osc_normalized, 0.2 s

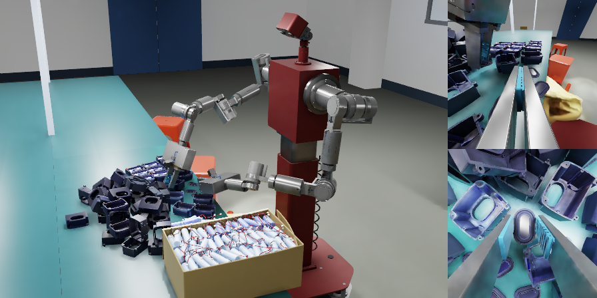R 558 -51 47, 40 15 -90, 36 -93 0, 29. L 435 -8 60, 36 -90 -24, -93 -37 0, 0. Camera 943 1681 840, -32 -88 -34, -94 34 0

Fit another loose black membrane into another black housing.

[-0.030, -0.037, 0.057, 0.000, 0.000, 0.000, 0.41, 0.000, 0.000, 0.000, 0.000, 0.000, 0.000, 1.00]
